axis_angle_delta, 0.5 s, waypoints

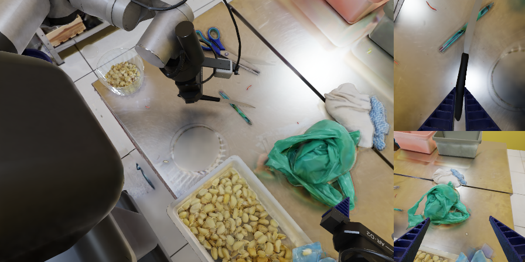R 439 -315 256, 79 23 -57, 28 -96 1, 103. L 385 141 60, 23 -17 -96, -59 -81 0, 16. Camera 166 -143 785, 20 26 -94, 82 -58 1

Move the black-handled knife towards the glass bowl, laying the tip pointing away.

left position: -7.8 0.1 -0.6; rotation: 0.00 0.01 1.00 32.6; gripper: 0.0
